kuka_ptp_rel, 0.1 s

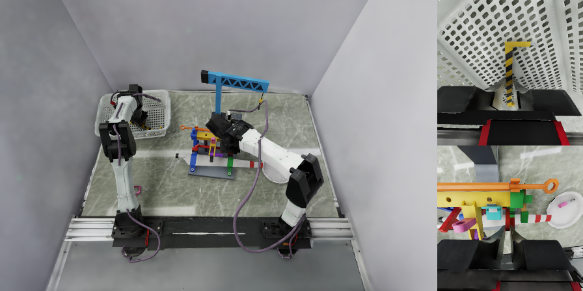R joints 46 101 89 -59 25 49, 298 -69 156, 51 -9 -86, -13 -99 2, 12. L joints 5 142 125 -61 -19 -61, 512 380 24, 17 34 -93, 92 -38 3, 22. Camera -150 -2 952, 50 -2 -86, 0 -100 2

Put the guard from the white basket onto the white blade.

R: PTP_REL {A1 1.01, A2 -1.21, A3 -2.39, A4 2.12, A5 1.70, A6 0.14}
R: GRIP(5.3)
L: PTP_REL {A1 0.02, A2 -0.16, A3 -0.35, A4 0.39, A5 0.02, A6 0.09}
L: GRIP(9.9)
